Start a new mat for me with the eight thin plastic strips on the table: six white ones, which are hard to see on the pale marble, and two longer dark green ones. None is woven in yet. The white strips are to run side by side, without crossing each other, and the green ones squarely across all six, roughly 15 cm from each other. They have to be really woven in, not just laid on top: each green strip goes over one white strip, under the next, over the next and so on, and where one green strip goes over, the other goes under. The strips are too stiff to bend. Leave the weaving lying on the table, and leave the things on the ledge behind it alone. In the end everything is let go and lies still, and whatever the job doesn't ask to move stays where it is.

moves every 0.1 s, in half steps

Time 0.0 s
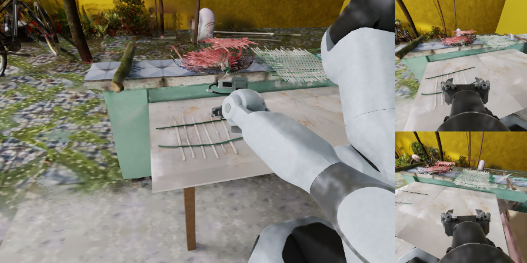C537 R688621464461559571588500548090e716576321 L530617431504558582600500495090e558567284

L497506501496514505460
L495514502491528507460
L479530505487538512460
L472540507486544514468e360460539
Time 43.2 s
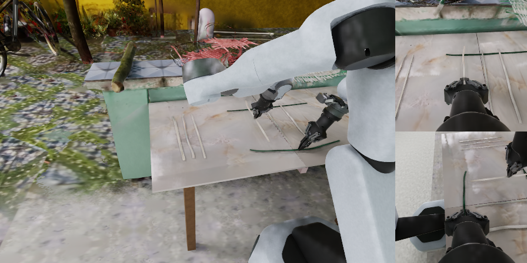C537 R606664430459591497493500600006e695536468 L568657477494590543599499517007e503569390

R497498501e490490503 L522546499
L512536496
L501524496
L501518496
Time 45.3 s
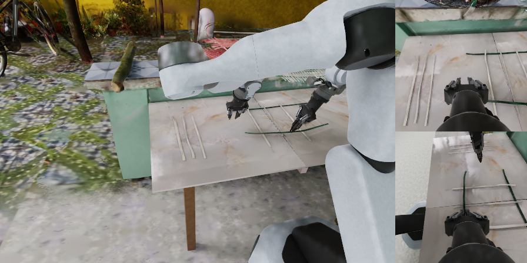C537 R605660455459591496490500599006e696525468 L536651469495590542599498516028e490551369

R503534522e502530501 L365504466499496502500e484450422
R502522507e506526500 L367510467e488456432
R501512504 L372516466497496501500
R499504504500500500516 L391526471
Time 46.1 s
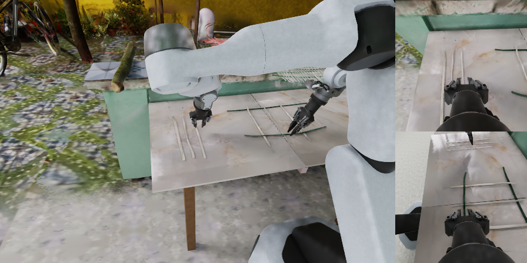C537 R605662456459591496490500599027e696528468 L501657461493590542598499519028e488540354

R501494503 L490508492
R501498503 L499504496
L499504496
L499504496
L499504496
L499504496
L499502497
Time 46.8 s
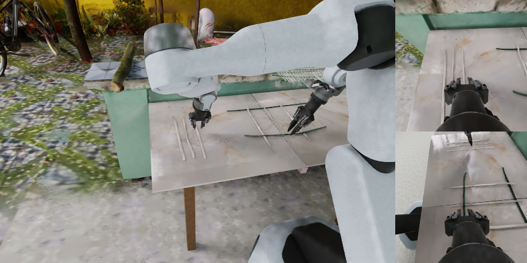C537 R605662456459591496490500599027e697527468 L500657460493591542598499519028e488540354

hold
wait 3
R504484501 L499512504500498500500
R505468504 L497524509
R526452522 L499530508
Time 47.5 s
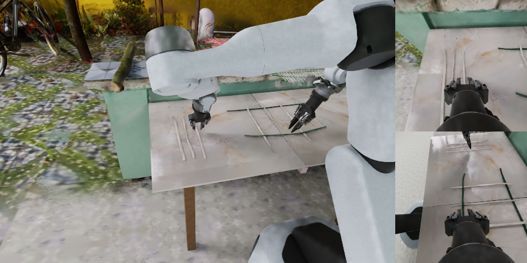C537 R606658458459591496490500600027e700524467 L499660461492591542598499519028e488542355

R548444539500502500500 L498530506
R579464569503510499500 L499522502
R595484579502512501500 L500512500
R607498588500518500500e593500455 L502506501500500500494
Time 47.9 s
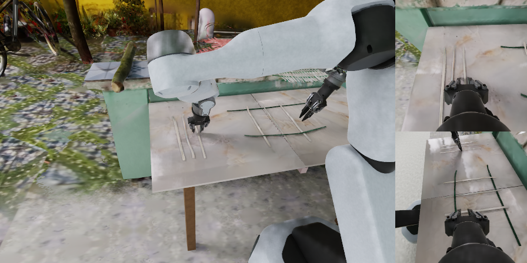C537 R623651471458591498497500600027e713517461 L499664461492591541598499520027e488544356

R604498593501520498500e589508454 L504506501500500500494
R603498591500522500500 L504506501500500500488
R601496590502522501500 L503506499498500499491
R606496594503524499500 L503506499498500499488
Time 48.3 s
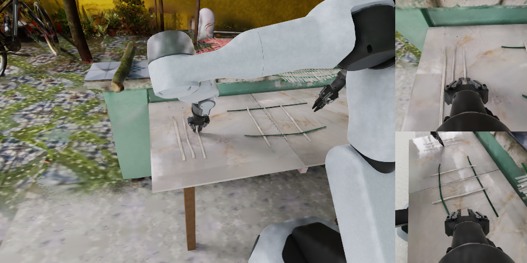C537 R644651488459591504512501599027e728518452 L498664462492591542598500520014e488544357

R605498591503524499500e552514462 L505506498499500497492
R603498591503522499500e547522464 L509506499499502497488
R602498588500522500500 L507506498500502500492
R585496577502520501500 L507494498500500500494
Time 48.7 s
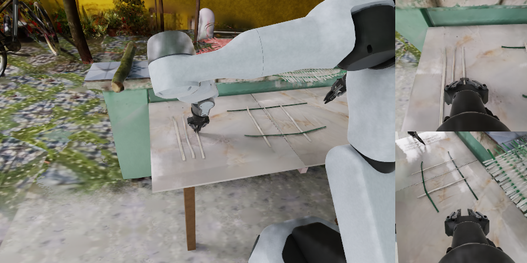C537 R664650505460591511528500596027e736520446 L499664462492591542598499520007e488544357

R574498567503518499500 L508484496498500499494e497484501
R549500541501512498500 L504486499500500500494e497484501
R534500529500508500500e510514491 L498490506
R516502510e509514493
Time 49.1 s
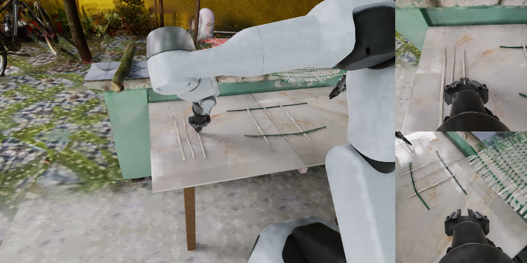C537 R673649513461591515535500594027e738521444 L500663461492591541598499520007e488542357

R507504505 L499496504
L499496504
L499496502
L499498502
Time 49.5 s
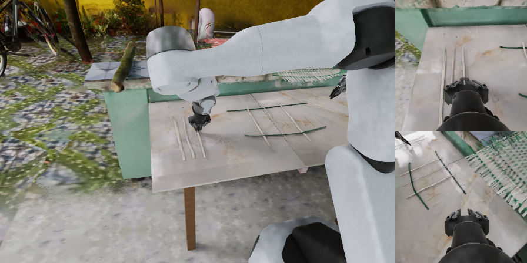C537 R674649513461591515536500593027e738522444 L499663461492591541598499520007e488542357

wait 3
L508486501
L518474502
L550458508
L575450510
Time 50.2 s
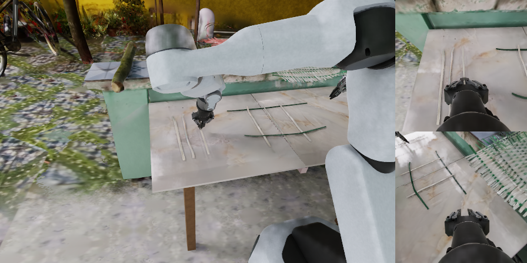C537 R674650513461591515536500593027e738522444 L505657461491591541598500521007e488542357

L610464514
L630482517501504498494
L646494515499506496494
L641494515
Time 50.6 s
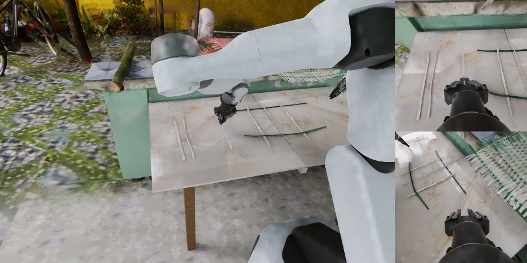C537 R674650513461591515536500593027e738522444 L529654464492591541598500520007e489548365

L638496514
L638498512499504497494
L639502510e541582568
L638502512e551588570
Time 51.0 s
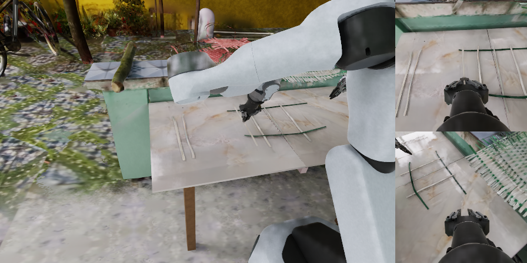C537 R674650513461591515536500593027e738522444 L556653467492591540598500519007e496562379

L639500510499502497494
L634500510
L634502510499504497494
L633502510
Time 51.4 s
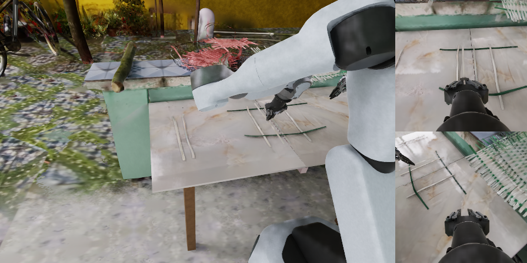C537 R674650513461591515536500593027e738522444 L583653469493591540598499518007e510576395

L630502511
L629502513498502499494
L627502512
L627502512
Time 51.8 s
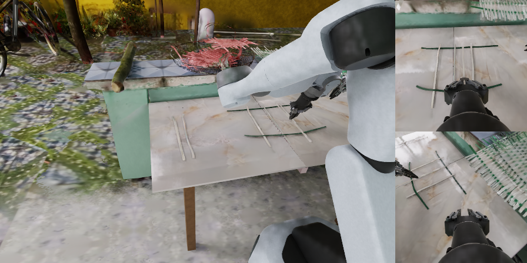C537 R674650513461591515536500593027e738522444 L610653471495592539598498518007e529582412

L612508515e588460602
L596514516e587478572
L570528513
L552540508
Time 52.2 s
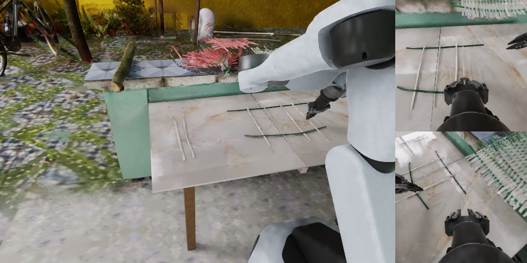C537 R674650513461591515536500593027e738522444 L629656474494592540599499517007e545578426

L525542501
L514534497e515484518
L503522499e504472523
L498508506
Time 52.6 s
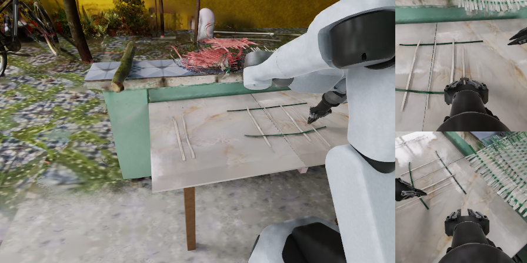C537 R674650513461591515536500593027e738522444 L631662474494592539599499517007e549577429

L497506501498502499516
L503502499498500499516
L499494502500500500519e501470520
L502486501500500500510e501462526
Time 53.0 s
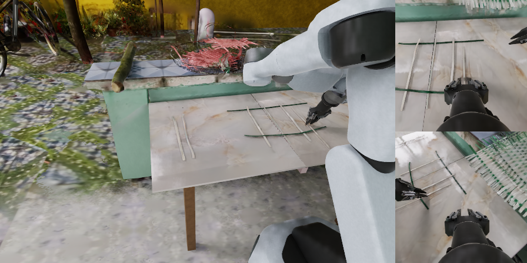C537 R674650513461591515536500593027e738522444 L631662474494592538598499517025e549574430

L499488504502502501505
L503496499
hold
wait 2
L496484499
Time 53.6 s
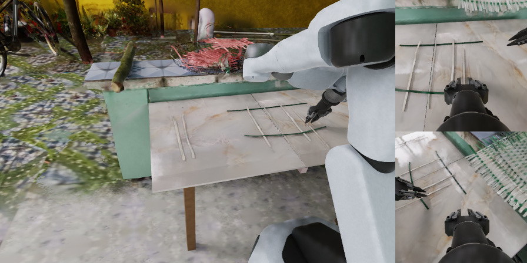C537 R674650513461591515536500593027e738522444 L631660474495592539599499516028e548571432

L494468500
L460452498
L429446496e429442502
L393466491e402438484
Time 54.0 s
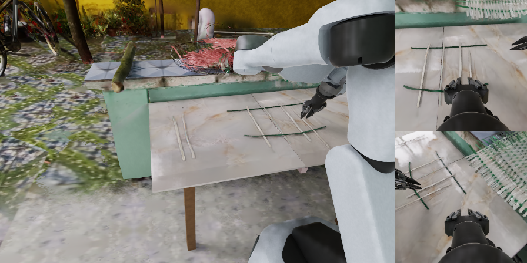C537 R674650513461591515536500593027e738522444 L620652473495592538599499517028e537565430

L376486489
L364502481
L368498482
L368498484
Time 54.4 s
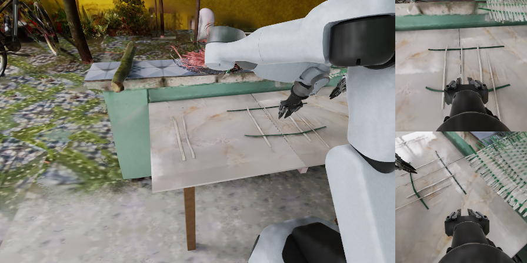C537 R674650513461591515536500593027e738522444 L593652470495592539599499516028e515555418

L366498483502500501500
L366498481
L367500479
L366500483e434474383
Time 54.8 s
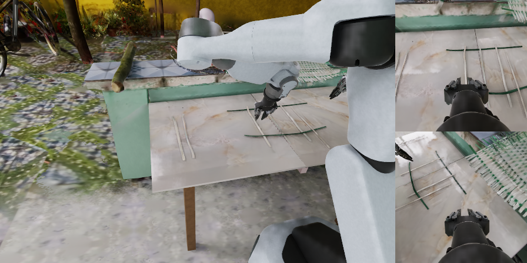C537 R674650513461591515536500593027e738522444 L566652467495592540599499516028e497547398

L363500484501498503500e446478380
L365500485
L365500485
L360500487
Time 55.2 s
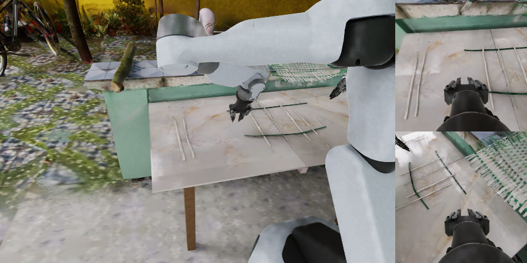C537 R674650513461591515536500593027e738522444 L539651464495591540599499515028e489540375

L359500485e484476403
L359500485501496503500e492480412
L358500487
L361506486
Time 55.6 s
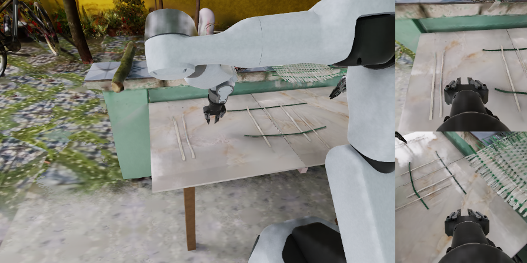C537 R674650513461591515536500593027e738522444 L512652461495591541599499516028e487535359

L358510487
L378520490
L398530488501496503500
L433528491
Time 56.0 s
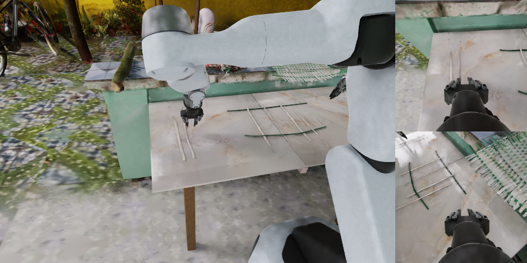C537 R674650513461591515536500593027e738522444 L491655460494591542599499517028e487534354

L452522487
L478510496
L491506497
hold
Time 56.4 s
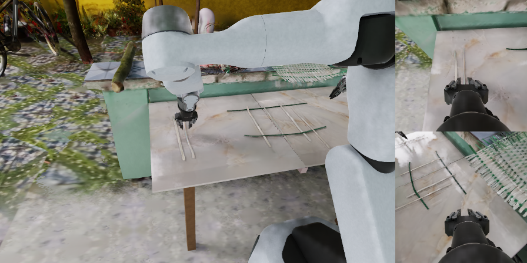C537 R674650513461591515536500593027e738522444 L486657459493591542598499517028e487534355

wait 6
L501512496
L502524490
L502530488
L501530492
